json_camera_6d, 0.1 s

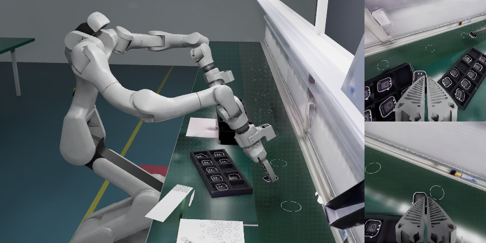R 349 219 1671, 52 79 32, 25 22 -94, 3. L 238 -33 2104, 44 90 6, -49 30 -82, 2. Camera 870, 0 -94 -34
{"right": {"position": [0.349, 0.219, 1.671], "rotation": [0.819, -0.568, 0.085, 0.250, 0.220, -0.943], "gripper": 0.003}, "left": {"position": [0.238, -0.033, 2.104], "rotation": [0.755, -0.325, -0.569, -0.491, 0.296, -0.820], "gripper": 0.002}}

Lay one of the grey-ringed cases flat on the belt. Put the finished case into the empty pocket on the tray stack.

{"right": {"position": [0.352, 0.224, 1.672], "rotation": [0.836, -0.548, 0.037, 0.193, 0.230, -0.954], "gripper": 0.000}, "left": {"position": [0.253, -0.043, 2.116], "rotation": [0.769, -0.333, -0.545, -0.462, 0.299, -0.835], "gripper": 0.000}}
